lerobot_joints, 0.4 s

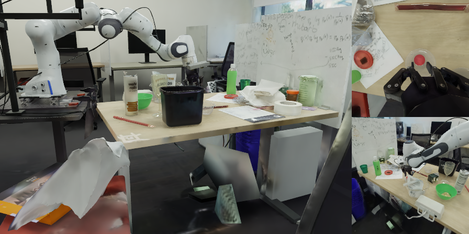R joints -8 71 27 -58 -42 130 -84, 811 75 57, 18 -12 -98, -94 -32 -14, 45. Camera 451 -1581 382, 14 95 -27, 99 -14 0
{"j1.pos": -8.1, "j2.pos": 71.1, "j3.pos": 26.7, "j4.pos": -57.5, "j5.pos": -42.4, "j6.pos": 130.1, "j7.pos": -83.7, "grip.pos": 49}

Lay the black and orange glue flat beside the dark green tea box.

{"j1.pos": -11.1, "j2.pos": 62.2, "j3.pos": 28.9, "j4.pos": -66.3, "j5.pos": -41.8, "j6.pos": 128.4, "j7.pos": -81.0, "grip.pos": 27}
